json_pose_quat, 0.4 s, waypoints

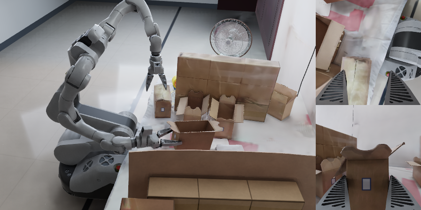R 500 -200 154, 94 35 -1, 35 -94 0, 116. L 339 186 221, 3 -12 -99, -97 -25 0, 118. Camera 535 -1546 1286, -9 82 -56, 99 11 0
{"right": {"position": [0.500, -0.200, 0.154], "rotation": [0.124, -0.699, -0.124, -0.693], "gripper": 0.116}, "left": {"position": [0.339, 0.186, 0.221], "rotation": [0.037, 0.788, -0.613, 0.046], "gripper": 0.118}}

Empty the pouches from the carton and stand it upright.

{"right": {"position": [0.500, -0.200, 0.100], "rotation": [0.123, -0.696, -0.125, -0.696], "gripper": 0.077}, "left": {"position": [0.349, 0.216, 0.222], "rotation": [0.037, 0.780, -0.623, 0.048], "gripper": 0.120}}
